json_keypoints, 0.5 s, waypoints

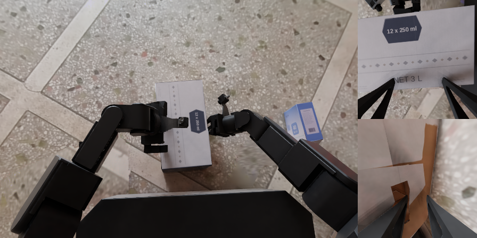R 399 -70 57, -2 73 -68, 1 -68 -73, 39. L 380 73 172, 1 -35 -94, -100 3 -2, 99. Camera 226 64 950, 23 -5 -97, -5 -100 4
{"right": {"points": [401.0, -157.9, 138.1, 398.3, -49.7, 78.4, 398.9, -89.8, 35.0]}, "left": {"points": [379.2, 115.7, 284.7, 320.6, 75.4, 171.3, 439.2, 71.5, 173.5]}}

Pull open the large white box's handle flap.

{"right": {"points": [396.3, -173.6, 148.4, 392.3, -71.7, 78.5, 394.3, -116.2, 38.9]}, "left": {"points": [374.2, 111.7, 277.1, 312.9, 72.6, 164.4, 432.8, 68.5, 164.4]}}
